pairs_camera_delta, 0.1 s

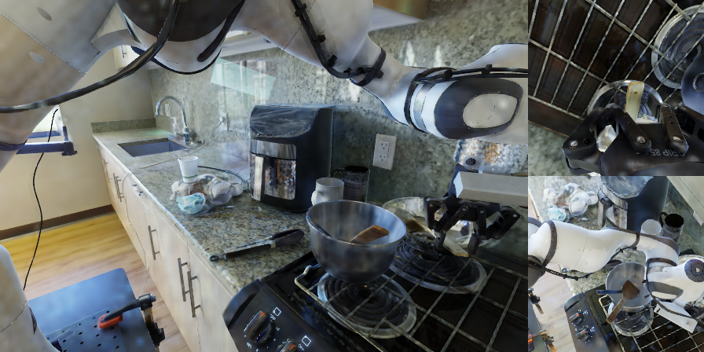R 369 135 502, 1 92 40, -94 -12 31, 50. Camera 420, -1 -95 -33

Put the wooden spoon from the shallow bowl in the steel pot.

position x=+3 y=+8 z=+6 rotation rx=+0.7 ry=+0.8 rz=-1.0 grip=+1
